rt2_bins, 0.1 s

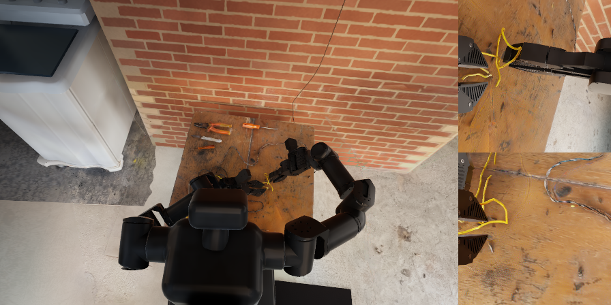R 426 -238 32, 0 42 -91, 9 -90 -42, 18. L 376 -183 33, 27 -74 -61, -94 -34 0, 19. Camera -161 -43 1319, 49 2 -87, 4 -100 0

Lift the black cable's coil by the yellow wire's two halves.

0 126 124 135 128 128 128 214 128 132 134 128 128 128 211
